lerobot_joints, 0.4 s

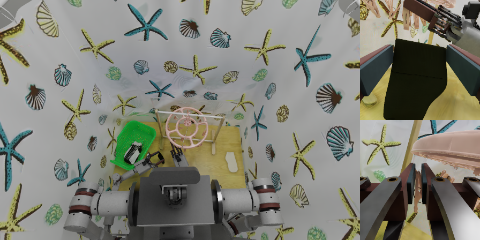R joints 87 -96 -118 -71 2 -40 -28, 427 23 252, 86 38 35, 27 -91 31, 8. L joints 104 95 -86 -102 -81 55 84, 352 105 190, 53 -85 -7, -84 -53 11, 66. Camera -95 -10 1450, 50 -2 -86, -2 -100 1
{"right_j1.pos": 86.7, "right_j2.pos": -95.7, "right_j3.pos": -117.7, "right_j4.pos": -71.2, "right_j5.pos": 1.6, "right_j6.pos": -39.9, "right_j7.pos": -28.1, "right_grip.pos": 10, "left_j1.pos": 103.9, "left_j2.pos": 94.9, "left_j3.pos": -86.0, "left_j4.pos": -101.8, "left_j5.pos": -80.8, "left_j6.pos": 55.4, "left_j7.pos": 83.5, "left_grip.pos": 84}

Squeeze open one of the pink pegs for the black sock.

{"right_j1.pos": 82.3, "right_j2.pos": -95.1, "right_j3.pos": -110.4, "right_j4.pos": -77.5, "right_j5.pos": -13.9, "right_j6.pos": -38.6, "right_j7.pos": -8.2, "right_grip.pos": 0, "left_j1.pos": 103.9, "left_j2.pos": 94.9, "left_j3.pos": -86.0, "left_j4.pos": -101.8, "left_j5.pos": -80.8, "left_j6.pos": 55.4, "left_j7.pos": 83.5, "left_grip.pos": 78}
